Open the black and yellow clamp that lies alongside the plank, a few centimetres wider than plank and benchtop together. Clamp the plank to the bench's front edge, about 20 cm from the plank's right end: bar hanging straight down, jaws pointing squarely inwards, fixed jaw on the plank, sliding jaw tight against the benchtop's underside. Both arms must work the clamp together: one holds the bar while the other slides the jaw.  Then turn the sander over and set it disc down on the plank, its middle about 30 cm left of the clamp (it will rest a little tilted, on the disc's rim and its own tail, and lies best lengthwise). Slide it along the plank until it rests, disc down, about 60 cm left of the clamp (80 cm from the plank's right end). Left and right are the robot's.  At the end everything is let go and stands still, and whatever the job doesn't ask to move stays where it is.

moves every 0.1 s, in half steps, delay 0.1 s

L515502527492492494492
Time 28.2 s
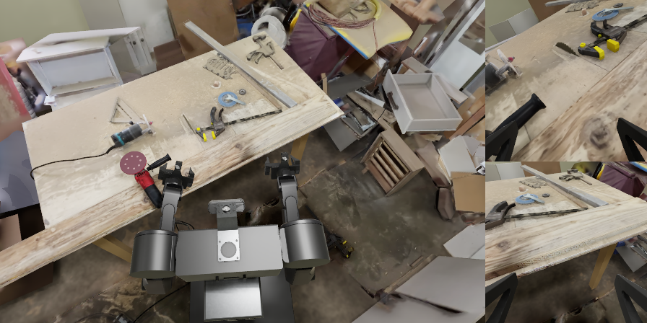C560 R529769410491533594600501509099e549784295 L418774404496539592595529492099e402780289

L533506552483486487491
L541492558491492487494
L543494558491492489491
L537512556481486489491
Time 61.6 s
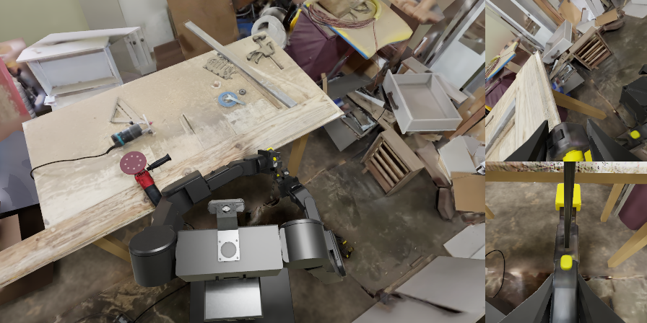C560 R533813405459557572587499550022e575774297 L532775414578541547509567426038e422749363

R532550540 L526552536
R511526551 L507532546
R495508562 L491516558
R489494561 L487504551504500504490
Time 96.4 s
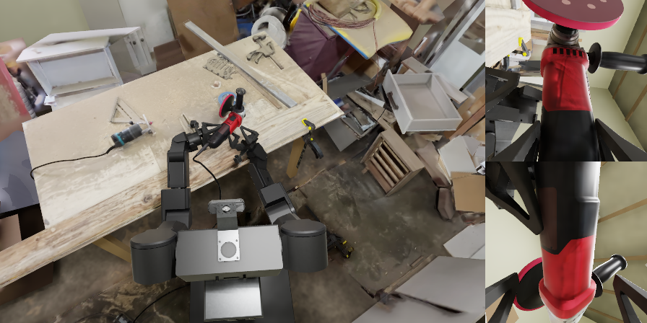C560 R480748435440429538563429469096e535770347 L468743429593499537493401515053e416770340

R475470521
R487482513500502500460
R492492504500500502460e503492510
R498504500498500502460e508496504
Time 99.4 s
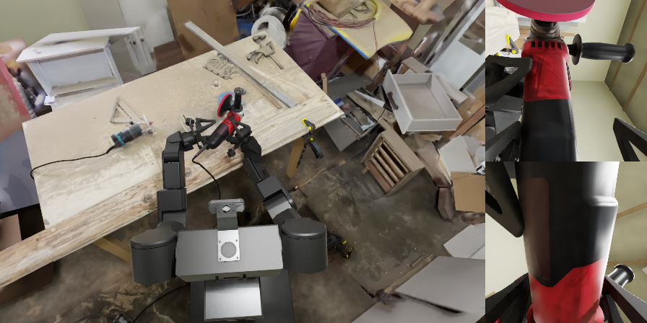C560 R473739437441427535564431466070e534765354 L463736425594494535491401507091e412769338

R510488509500504506490e507492510 L427574482480494505500
R508480502506502504490 L455584489476496505500
R514470507506506506490 L461594488472498504500e458508458
R516460507506506508490 L459596490472498502500e454506457
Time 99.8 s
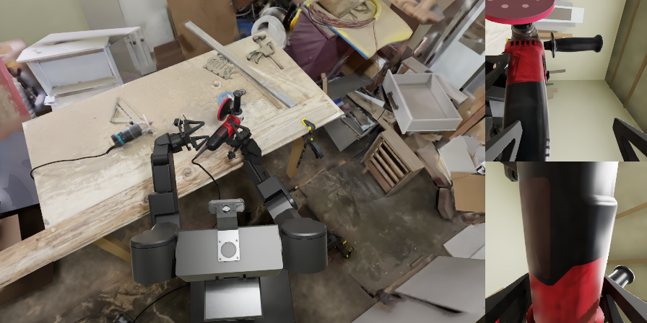C560 R473745438439430538563428470070e535765354 L453732422593492535490400502090e406769336

R514456503508504508490 L452602491471496508500
R512456501510504509490 L464600492472496506500
R510454501510504509490 L468594492472496504500
R508452502510504509490 L466592492472498504500
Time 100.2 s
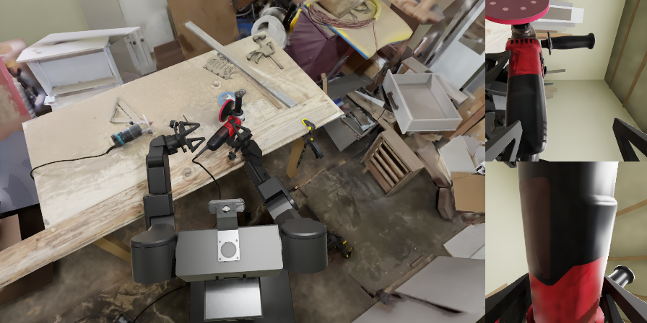C560 R473747438439432540562427471070e535765354 L449733420593493535491400503090e401769333

R510454503510504509490 L464592494472496504500e464504462
R510456503510504509490e507488514 L462592496472496502500e462504462
R510458503508504508490e507488514 L466598494472496506500
R508456506510502507490 L478598497472498504500
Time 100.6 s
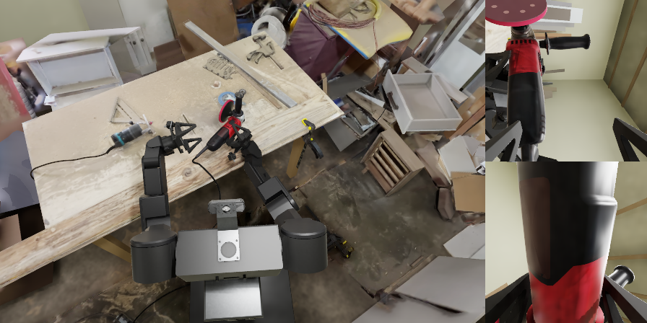C560 R473747438440431540563428471070e536765354 L446732420593492535491400503090e397768332

R512448507512504509490 L482596497472498504500
R511442511509506511490 L482594499472496504500
R510438509511506511490 L482594499472496504500
R510438507512504509490 L482594499472498504500
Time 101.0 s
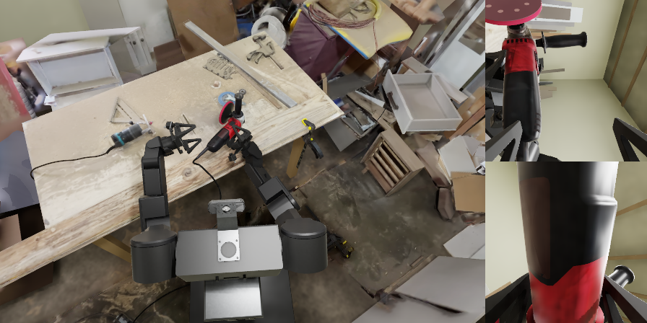C560 R474749438439433542562427472070e537765354 L445733419593492535491400502090e397768331

R506440504512502509490 L482592499472498504500
R506452506510502507490 L484574503478496503500
R506468506506502504490 L492540502488498501500
R502490502 L496518502
